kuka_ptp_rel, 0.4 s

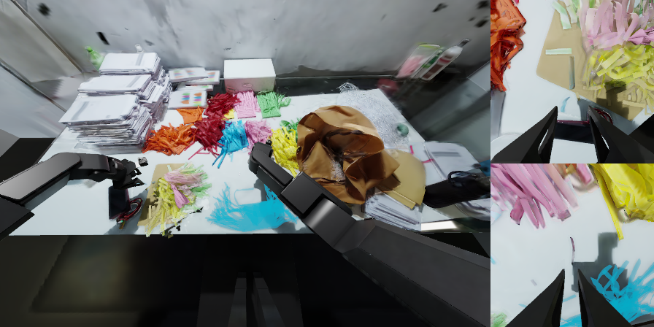R joints -25 -2 46 -68 -24 -67 76, 528 -44 46, 10 -4 -99, -41 -91 0, 19. L joints 16 -63 -35 72 24 -50 -32, 451 485 92, 18 -8 -98, -87 -48 -12, 50. Torso joints 23. Base. Camera 218 27 641, 49 0 -87, 0 -100 0

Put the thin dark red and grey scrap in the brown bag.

R: PTP_REL {A1 -0.86, A2 0.86, A3 1.95, A4 -0.55, A5 -0.52, A6 -0.61, A7 -0.51}
R: GRIP(20.3)
L: PTP_REL {A1 15.53, A2 5.91, A3 -13.67, A4 -15.07, A5 -32.78, A6 -12.79, A7 28.05}
L: GRIP(49.9)
